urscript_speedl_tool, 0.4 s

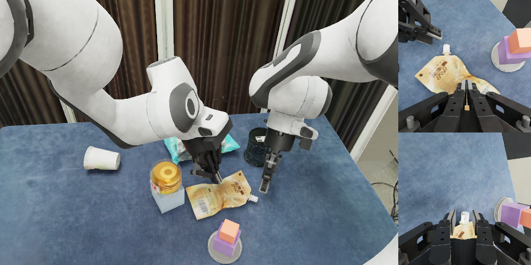R 201 662 502, -23 82 -52, -35 -57 -75, 27. L 61 614 485, 39 90 -20, -48 1 -88, 1. Camera 722, 2 68 73, 100 -3 0

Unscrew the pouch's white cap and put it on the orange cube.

speedl(in_tool([0.003, -0.003, 0.001, 0.00, -0.02, 0.02]), a=5) # right
rq_move(174) # right
speedl(in_tool([0.001, -0.002, 0.008, 0.00, 0.00, 0.00]), a=5) # left
rq_move(254) # left
